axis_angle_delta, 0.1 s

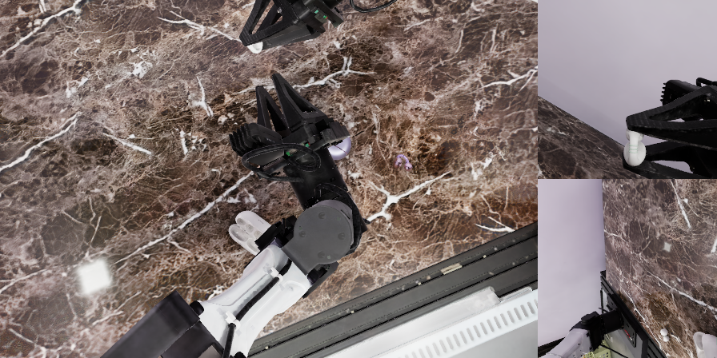R 383 2 212, -11 87 -48, 3 -48 -88, 26. L 319 9 206, 99 7 9, 0 -82 58, 24. Camera 124 88 753, 17 -7 -98, -38 -93 0

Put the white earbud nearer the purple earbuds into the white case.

right position: 0.0 0.0 0.0; gripper: 2.2
left position: 0.3 -0.1 -0.1; rotation: 0.63 0.43 -0.65 1.8; gripper: 2.3
